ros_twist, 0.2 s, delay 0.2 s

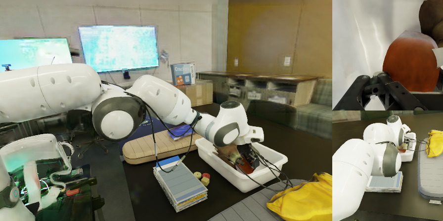R 869 21 57, 39 4 -92, 5 100 7, 63. Camera 299 -452 546, 34 89 -29, 92 -38 -7

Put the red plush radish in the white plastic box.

twist: {linear: {x: 0.003, y: 0.002, z: 0.003}, angular: {x: 0.01, y: -0.01, z: 0.00}}
gripper: {position: 0.024}
